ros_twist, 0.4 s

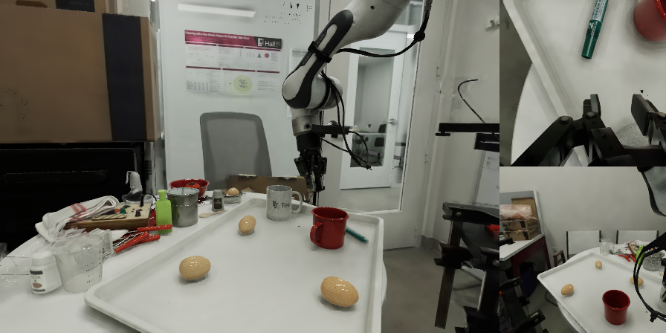R 510 -324 116, -25 22 -94, 45 89 9, 37. Camera 349 492 326, 42 -89 -18, -90 -43 1

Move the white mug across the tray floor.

twist: {linear: {x: 0.200, y: -0.044, z: 0.087}, angular: {x: -0.26, y: -0.52, z: 0.96}}
gripper: {position: 0.037}
